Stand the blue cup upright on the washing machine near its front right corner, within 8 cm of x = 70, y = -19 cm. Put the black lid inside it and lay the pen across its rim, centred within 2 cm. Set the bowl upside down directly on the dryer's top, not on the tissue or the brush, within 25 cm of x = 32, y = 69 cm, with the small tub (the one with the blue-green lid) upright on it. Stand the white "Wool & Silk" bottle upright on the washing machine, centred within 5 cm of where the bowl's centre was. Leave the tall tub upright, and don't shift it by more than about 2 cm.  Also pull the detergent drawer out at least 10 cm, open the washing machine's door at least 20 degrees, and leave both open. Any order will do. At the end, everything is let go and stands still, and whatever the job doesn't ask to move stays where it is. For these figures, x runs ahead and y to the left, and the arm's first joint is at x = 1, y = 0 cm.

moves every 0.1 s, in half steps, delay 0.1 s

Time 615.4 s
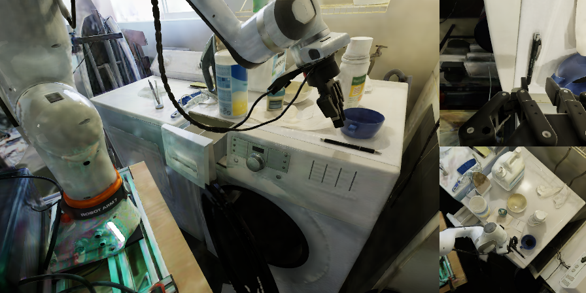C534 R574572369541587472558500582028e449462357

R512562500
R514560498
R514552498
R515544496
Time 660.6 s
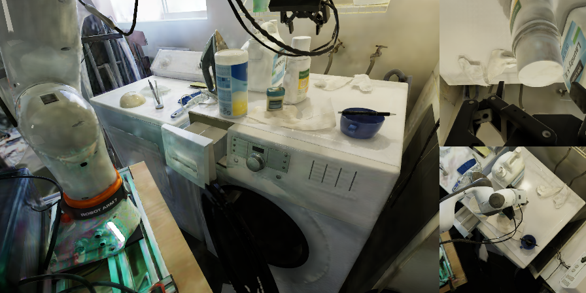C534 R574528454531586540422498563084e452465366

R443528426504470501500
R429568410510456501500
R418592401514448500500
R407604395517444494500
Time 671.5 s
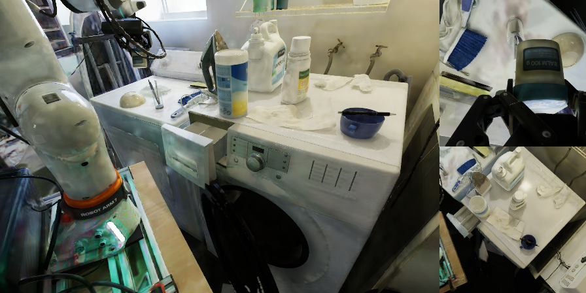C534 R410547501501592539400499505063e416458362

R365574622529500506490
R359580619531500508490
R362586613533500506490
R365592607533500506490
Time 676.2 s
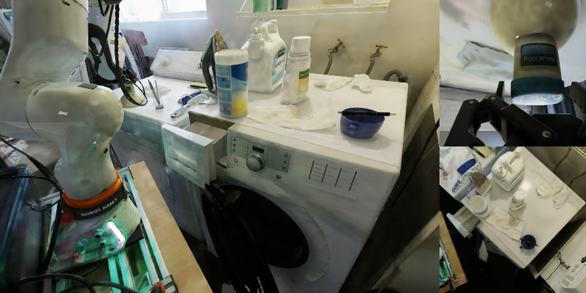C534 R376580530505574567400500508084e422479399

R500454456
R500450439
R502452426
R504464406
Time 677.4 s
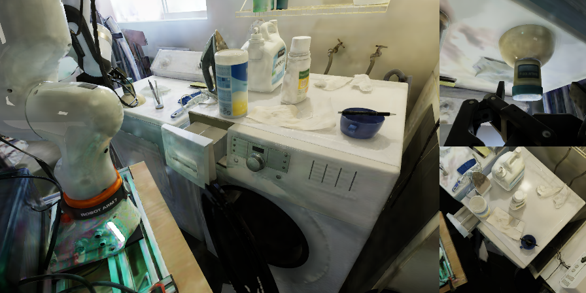C534 R375573504506574567400501509084e418465380

R504492482
R504492486
R504492486
R504492488
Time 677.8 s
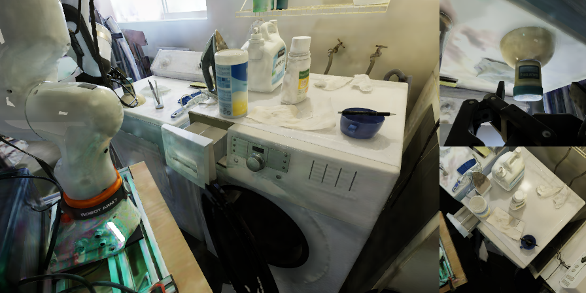C534 R375573503506574567400500509084e418464379

R503494490
R501496494
hold
hold
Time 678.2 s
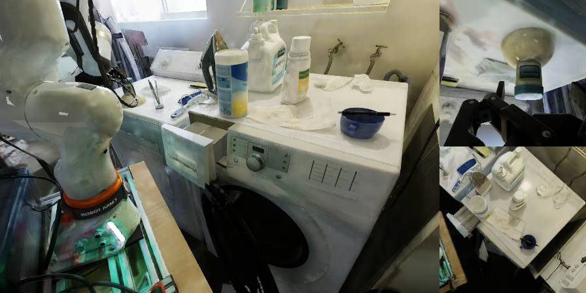C534 R376572502506574567400500508084e419463377

hold
hold
hold
hold
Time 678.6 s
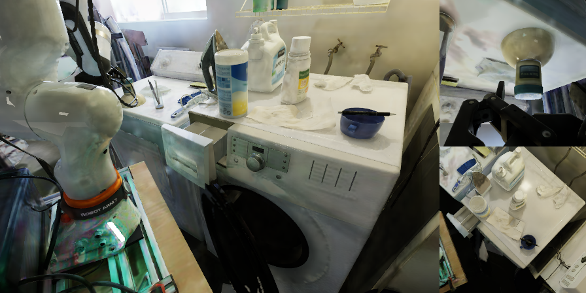C534 R376572502506574567400500508084e418463377

hold
hold
hold
hold
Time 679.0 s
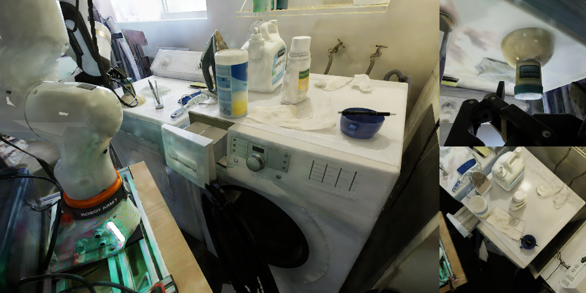C534 R376572502506574567400500508084e418463377

hold
hold
hold
hold
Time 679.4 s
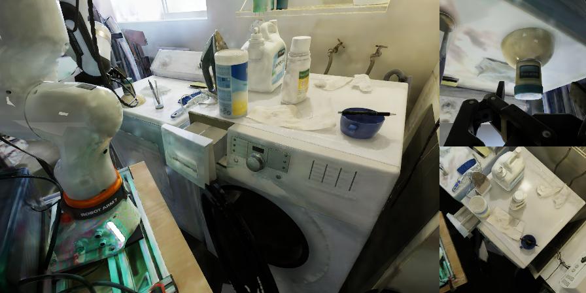C534 R376572502506574567400500508084e418463377

done
